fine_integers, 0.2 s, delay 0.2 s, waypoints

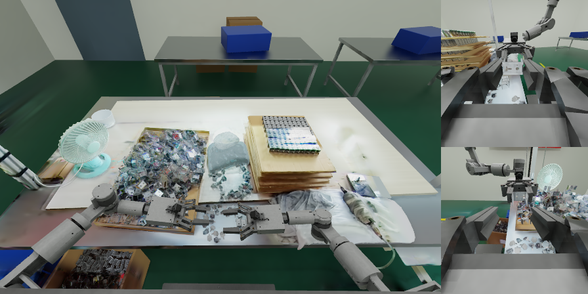R 411 -22 159, 0 99 -13, 100 1 1, 54. L 423 50 174, -4 -99 -14, -100 5 -5, 34. Base. Camera 105 2 851, 71 0 -71, 0 -100 1
41139,-2171,15945,-12950,-13175,-11512,5419,42339,4973,17427,12552,-13696,11418,3355,0,0,0

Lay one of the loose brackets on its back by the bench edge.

41019,-1102,16865,-12072,-12212,-12067,5376,40992,4344,18714,12037,-12252,11958,2781,-48,0,1
